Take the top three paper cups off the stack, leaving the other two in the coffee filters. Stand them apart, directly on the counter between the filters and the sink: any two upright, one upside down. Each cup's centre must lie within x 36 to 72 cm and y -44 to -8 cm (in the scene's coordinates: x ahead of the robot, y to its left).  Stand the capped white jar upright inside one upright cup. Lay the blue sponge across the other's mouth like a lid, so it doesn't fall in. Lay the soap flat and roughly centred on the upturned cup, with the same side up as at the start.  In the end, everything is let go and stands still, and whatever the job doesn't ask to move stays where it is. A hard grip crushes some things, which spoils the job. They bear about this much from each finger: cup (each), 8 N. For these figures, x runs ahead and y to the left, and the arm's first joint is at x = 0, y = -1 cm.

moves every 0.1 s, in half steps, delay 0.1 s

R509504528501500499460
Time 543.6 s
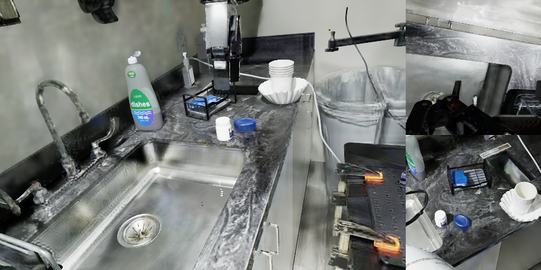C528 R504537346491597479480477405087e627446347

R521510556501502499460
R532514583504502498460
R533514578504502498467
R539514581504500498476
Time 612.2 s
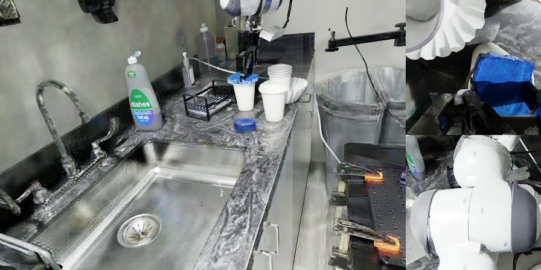C528 R528581495488599502448495415055e578467393

hold
R500500500500500500526
R500498500500500500526
R500498500500500500526
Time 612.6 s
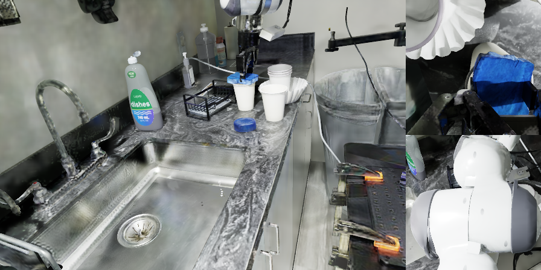C528 R528581495487599502448495415057e578467393

R500498500500500500520
R511456502500500497511
R520416505500502497500
R548410510498506493500
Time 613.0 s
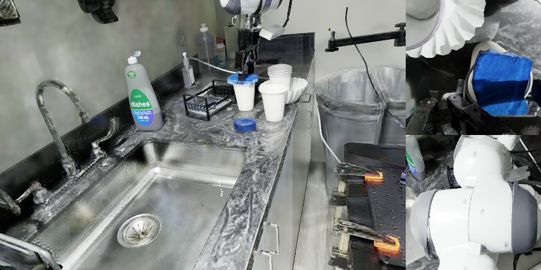C528 R528579495487599502448495415080e579466392

R575420516497510489500
R590442519497514486500
R597474523495516485462
R600496522495518485462
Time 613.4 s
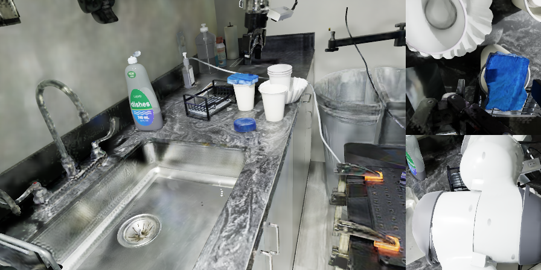C528 R537567497488599502445495416079e584462390

R595508521495518482463
R571510515495514485474
R560512512497512486483
R551514513498510487492
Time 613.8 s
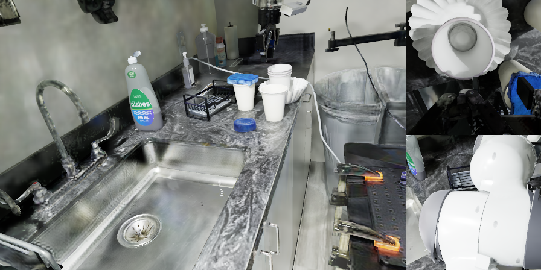C528 R550567500492600501440496420046e586461391

R548516513498510487500
R547516514498510487500
R541514514498510487500
R536514514498508487500
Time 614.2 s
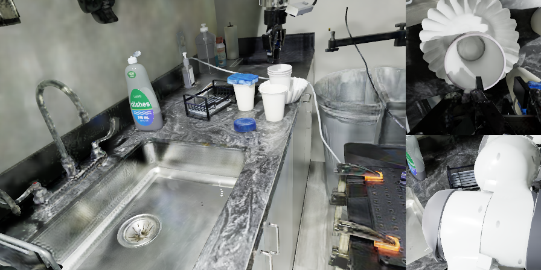C528 R555568501494600501438497422042e587461391

R532512513498508487500
R529512513498508487500
R529512513498508487500
R529512513500508489500
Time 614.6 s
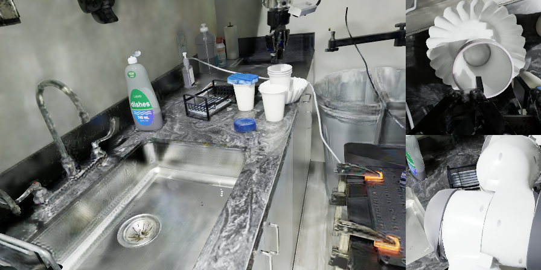C528 R559569502495600500436497423042e587461392

R524510512498506490500
R520508511498506490500
R514506511498504490500
R513504510498504490500
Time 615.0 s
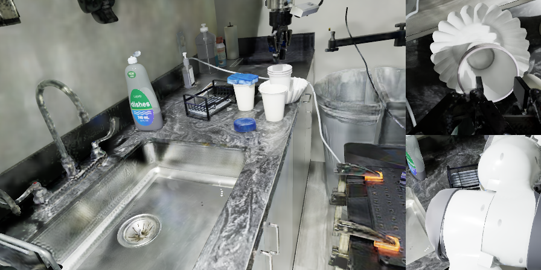C528 R560570502496600500435498424042e587462392

R510504510498504490500
R510504510498504490500
R509504511500504492500
R505502510500502494500
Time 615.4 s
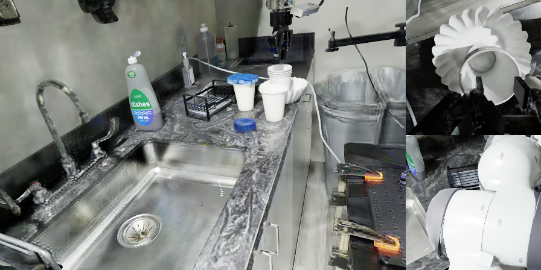C528 R562570502498600500434498425042e587462393

R500500508
R499498504
R496498502
hold
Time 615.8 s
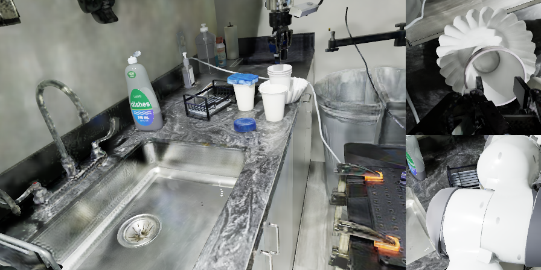C528 R562571504500600499434500425042e586463394

hold
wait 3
R497520500
R493540502
R493540502
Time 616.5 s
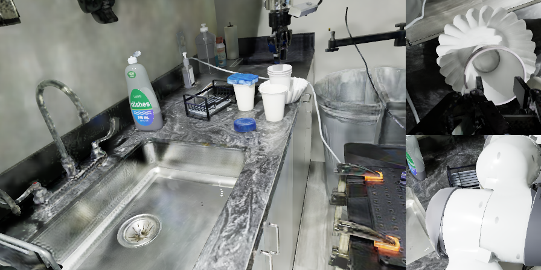C528 R562571504501600499434500425042e585463394

R492546503
R489544506
R487534505504500504500
R487532505504500507500
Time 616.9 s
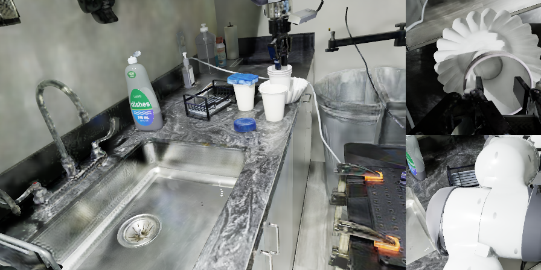C528 R563577503503600498434501425042e584465396

R486530503504500507500
R487524502503500508500
R487524502503500508512
R487524502503500508512
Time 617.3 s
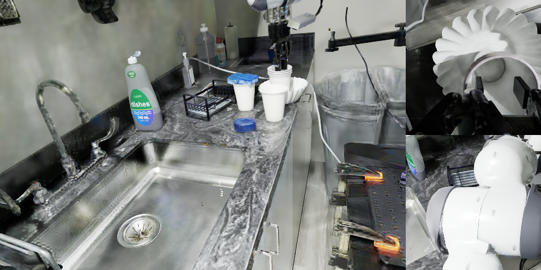C528 R562580504504600499434502425043e583467397

R487522502503500508511
R489524500503500508500
R489524500503500508500
R489526500503500508500
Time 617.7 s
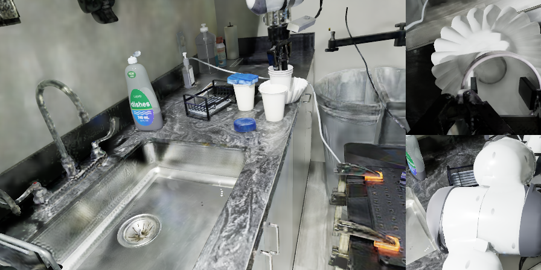C528 R562583504504600499434502425054e582468397

R489522500502500510500
R489518500502500510500
R490518499502500510500
R490518499503500508500
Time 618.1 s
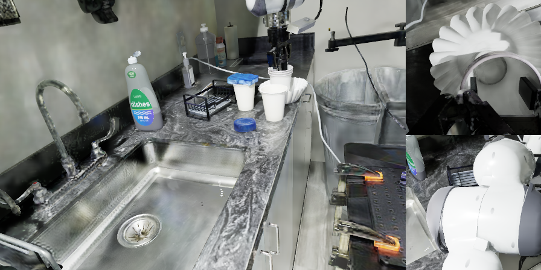C528 R562584504504600499434502425054e582468398

R492516500503500508500
R493516499502500507500
R498514496
R500512497
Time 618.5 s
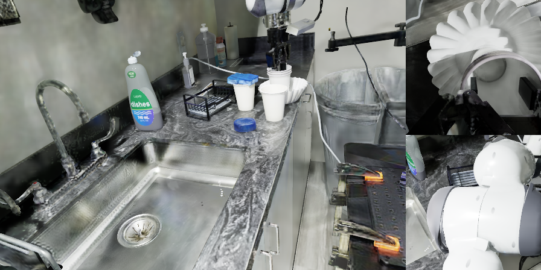C528 R561584504502600500433501425054e582468398

R501512496
R501512496
R501486496
R501462496
R503414494500510503500
R503370494500522503500
R503334491500532503500
R501318487500536500500
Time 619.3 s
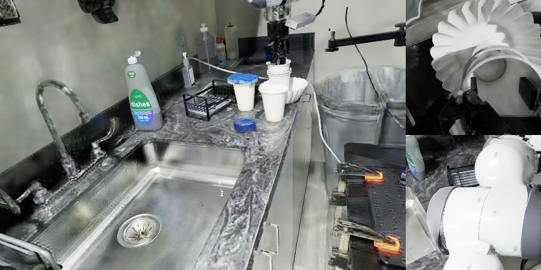C528 R560576505500600500429500430054e584466396

R481330468499538499500
R460348452497540497500
R442396440497536494500
R434436435497532494500
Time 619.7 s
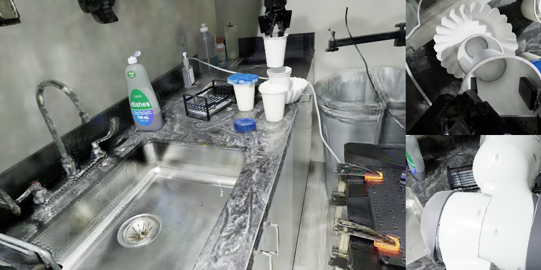C528 R556552502497600501417498444054e588459389

R433466434498530493500
R460482449498522493500
R463492446498522493500
R460494443498522496500
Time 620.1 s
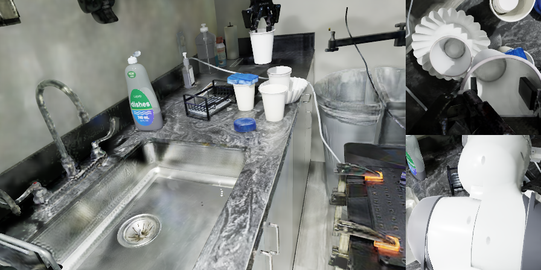C528 R544548495498600500411499455054e587457384

R450496436500526497500
R462494447500520497500
R457494446503520497500
R453496445503522497500
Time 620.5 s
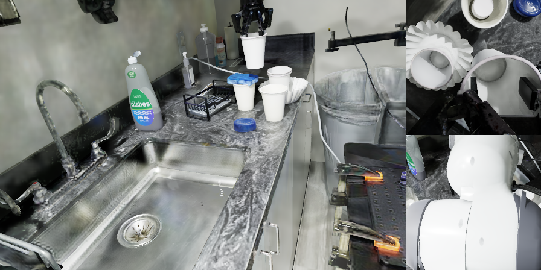C528 R535549488499600499406499465054e585457382

R443498438503524497500
R456494450503518497500
R453496450504520498500
R452496449504522498500
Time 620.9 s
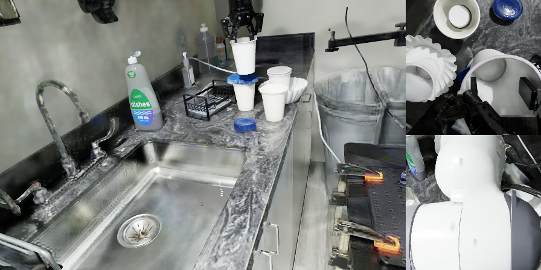C528 R526551481500600498403499474054e583456379

R444498442504526498500
R458494452503520497500
R455496452503520497500
R452496452503522500500
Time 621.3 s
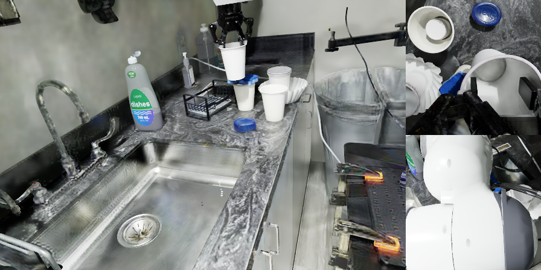C528 R517552474500600499401499485054e582456377

R443500447504524498500
R458498457504520498500
R453504456503520497500
R451508456503522497500
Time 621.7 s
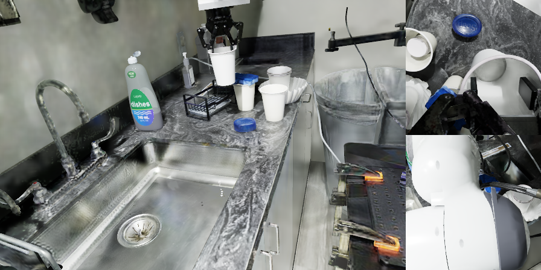C528 R508553467499600499400499495054e580456375

R441514452503524497500
R454512465503520497500
R454528467503520497500
R455540472504524498500
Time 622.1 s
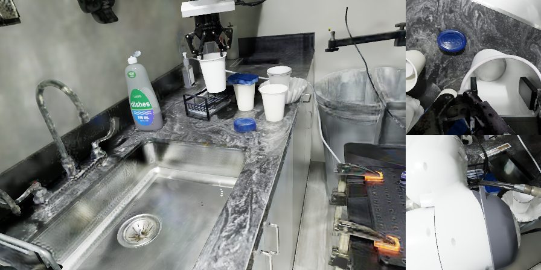C528 R499556459499600498400499504054e577457374

R450552469504526498500
R461542474501520499500
R471554478501520499500
R480564486500524500500
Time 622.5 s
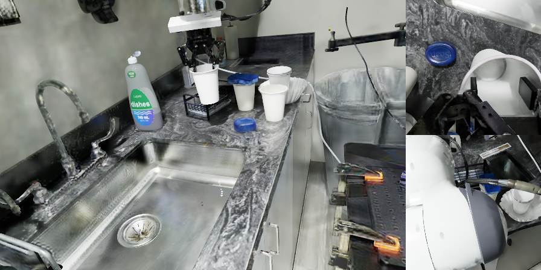C528 R493563455501600500401501514054e572459373

R483578489501528501500
R487562490501522501500
R490560490501520501500
R493552493500518503500
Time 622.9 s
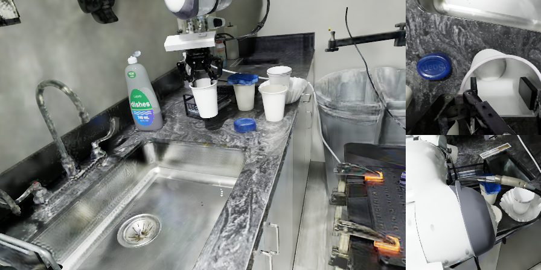C528 R491574454501600500403501524054e568462374

R494546495499518501500
R497542494499516501500
R496534496499514501500
R496528496500512503500
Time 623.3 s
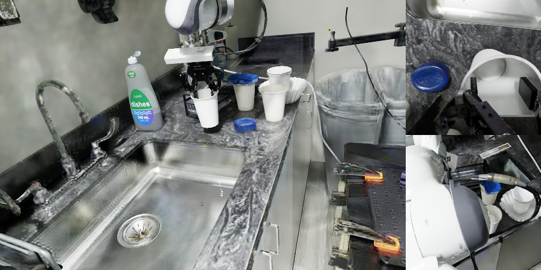C528 R491582454501600500405501531054e565465375

R496522496500510503500
R496512496500508503500
R497508494499506501500
R497508494
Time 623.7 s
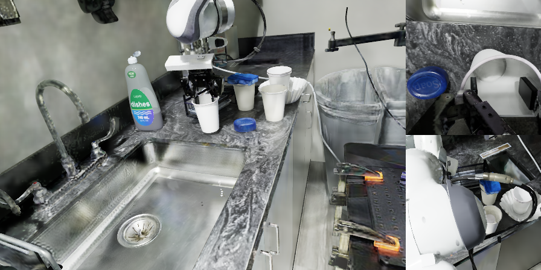C528 R491586454501600500406501534054e563467376

R496512496
R496514496
R496510496
R496504496
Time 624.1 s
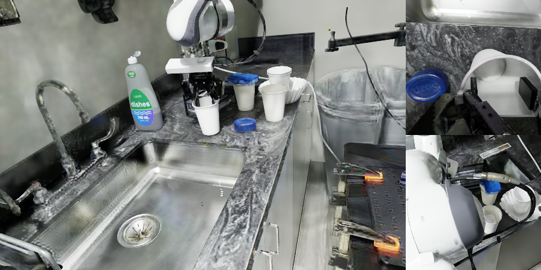C528 R491589454501600500406501535054e562467376

R496498496
R497496497
R497496497
R499496499
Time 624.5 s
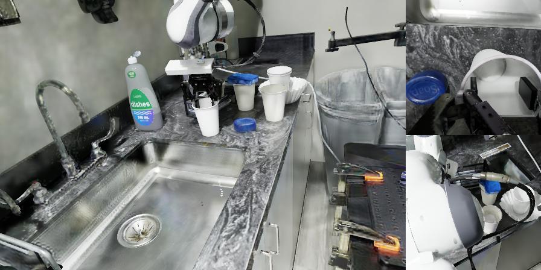C528 R490589453501600500407501536054e562468376

R500496497
R501496499
R501496499
R501496499
R501496499
R501496499
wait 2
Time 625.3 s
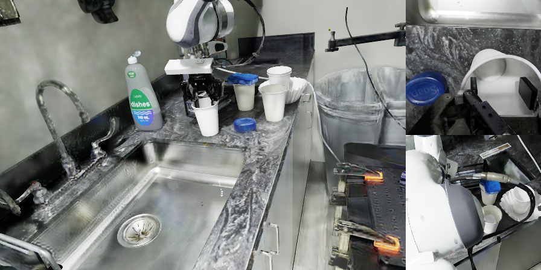C528 R490589453500600500407500536054e562468376

hold
hold
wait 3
R500498500500500500487
R500498500500500500487
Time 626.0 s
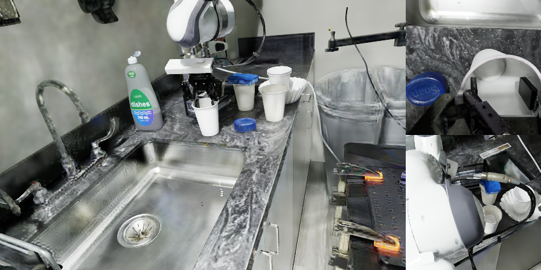C528 R490589453500600499407500536054e562467376

R500498500500500500489
hold
hold
hold
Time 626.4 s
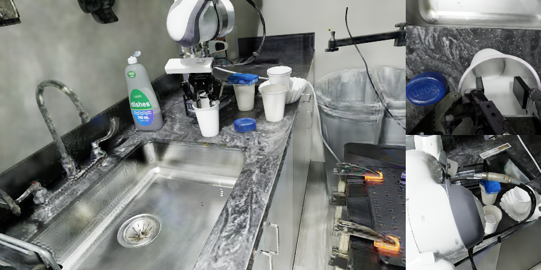C528 R490589453500600499407500536041e563467376

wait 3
R500452500
R503406500503500500500
R497404480528500488500
R492422462556500476500
R483464437575500467500
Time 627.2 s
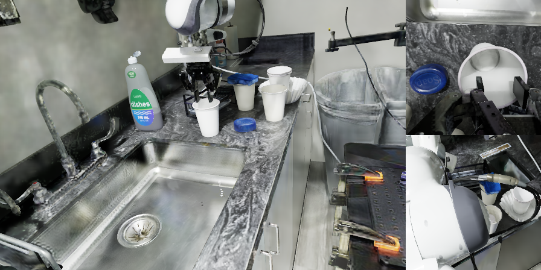C528 R490579454502600506407499537041e565464372

R474500423587500466500
R474524434591498468540
R477532457594498467540
R480538484594498467540
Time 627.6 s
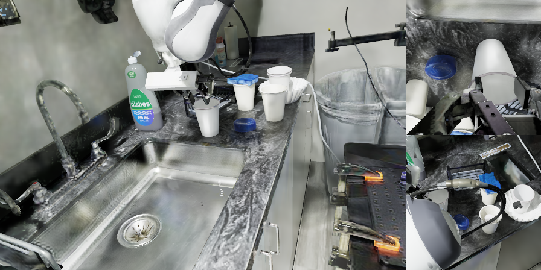C528 R487577440520587544407502537048e562462356

R480540501594498467535
R475542512597498467526
R467540518598496466517
R458542524598494466508
